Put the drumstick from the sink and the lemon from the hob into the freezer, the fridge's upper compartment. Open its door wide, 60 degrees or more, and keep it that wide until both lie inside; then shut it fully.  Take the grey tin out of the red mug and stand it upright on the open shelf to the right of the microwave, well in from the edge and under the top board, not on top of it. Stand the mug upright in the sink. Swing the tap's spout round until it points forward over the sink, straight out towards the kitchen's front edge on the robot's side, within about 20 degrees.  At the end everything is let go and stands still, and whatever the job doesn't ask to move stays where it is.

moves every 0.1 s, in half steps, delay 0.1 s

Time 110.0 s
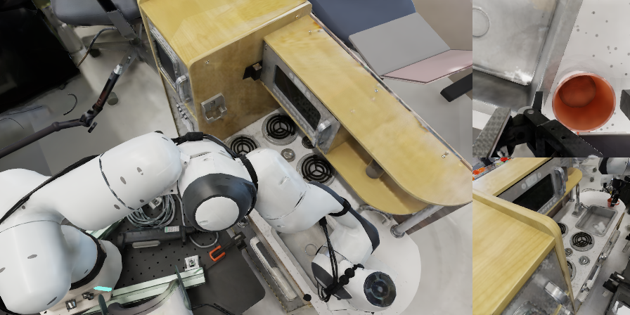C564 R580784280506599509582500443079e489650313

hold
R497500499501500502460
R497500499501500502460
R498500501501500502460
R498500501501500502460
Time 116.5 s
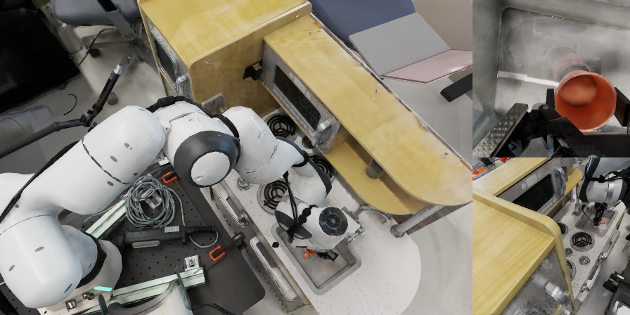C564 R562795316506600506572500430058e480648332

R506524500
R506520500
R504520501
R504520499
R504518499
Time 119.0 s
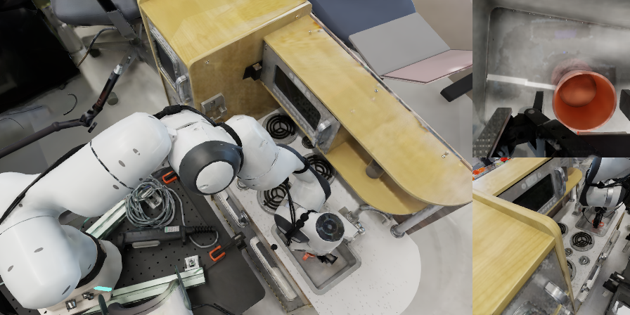C564 R563800316508599507571500430078e481652330

R497406503505504496500
R493384505510510486500
R490372508515514478500
R490372514522516473500
R490376519525514470500
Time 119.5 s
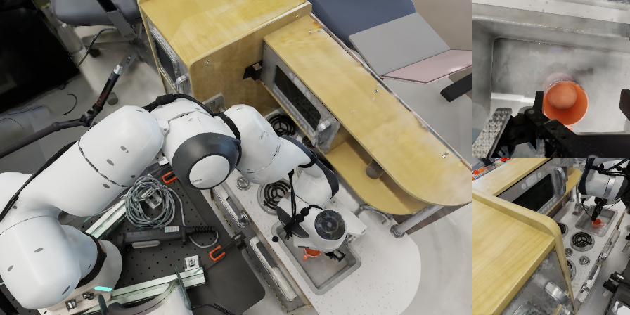C564 R569786317520597512567495426078e480642329

R503386514529510468500
R514394510532504465500
R530408502532498465490
R541420496534492464490
R548436498535484468483
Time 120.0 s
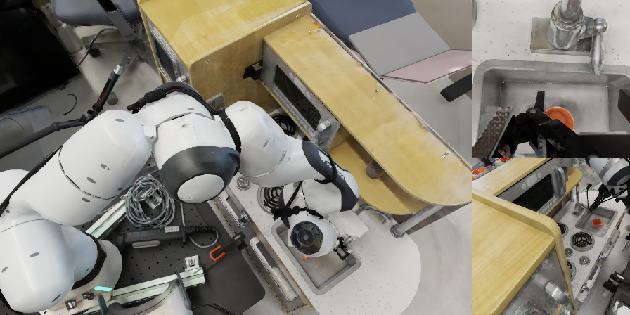C564 R576769319543586527561494421072e481627319

R552446498536478470491
R559452498536474470485
R566454500537472472493
R573458503537470474490
R577464507536468476500
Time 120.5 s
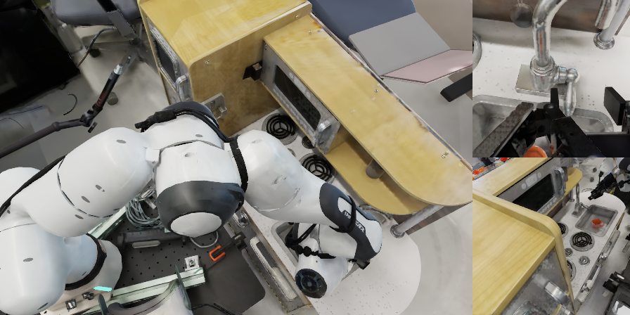C564 R589758317554567550570497429051e485626307

R574476516532464482500
R570486524529462485500
R545500526521470493500
R534514541515478499500
R523522553508484506500
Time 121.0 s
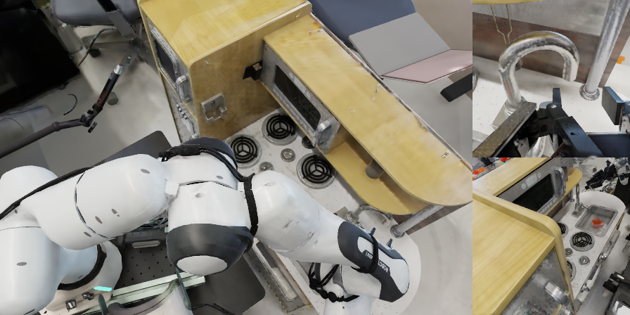C564 R603751316553548570581496441047e490634296

R520522561506486506500
R510520552505488509500
R505520543503490509500
R501522538501492510500
R498522537501494510500
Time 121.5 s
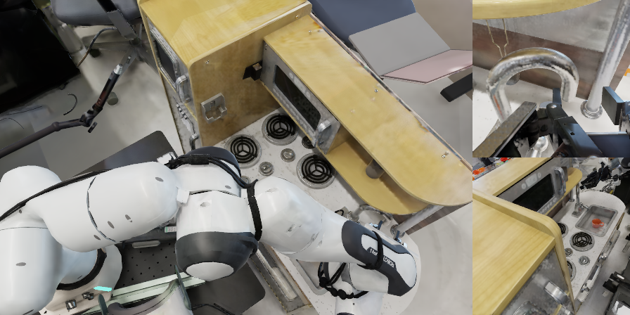C564 R609751322552545573583496444047e491640296

R496522537502494512500
R496524536500494513500
R492522531500494511500
R491524529498494511500
R492524531498494511500
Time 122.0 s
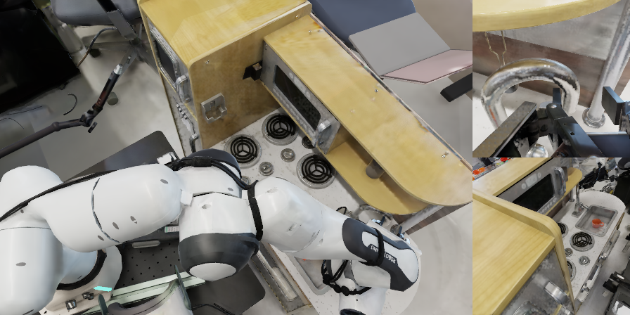C564 R611751325551543574583497445047e492643296

R489524529498494511500
R488524526496496512500
R487522522496496512500
R486522520496496512500
R483520519498496511500
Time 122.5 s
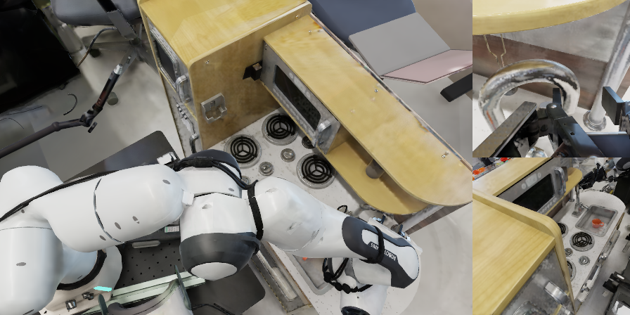C564 R612752327551543574583497445047e492644297

R483520519498496511500
R486518515497496510500
R491514512498498507500
R495508504
R497502499
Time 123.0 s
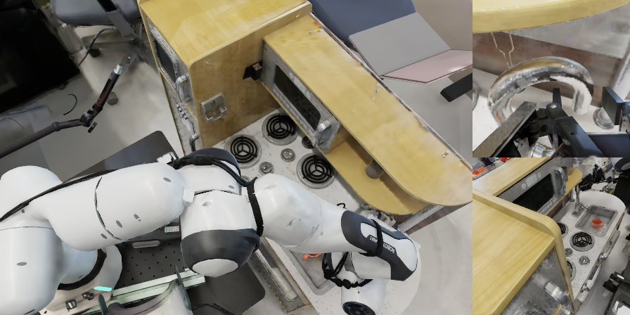C564 R610754330548546575584500446047e492645298

R500500494
R500498494
hold
hold
R499498503
